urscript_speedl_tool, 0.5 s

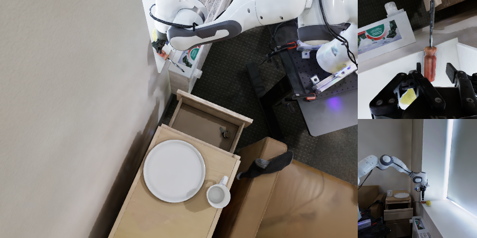R -66 1145 539, -11 99 -11, -67 -15 -73, 51. Camera 1451, 0 98 19, 100 0 0

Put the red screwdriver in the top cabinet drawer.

speedl(in_tool([0.001, -0.001, 0.063, -0.01, 0.00, -0.01]), a=5)
rq_move(108)
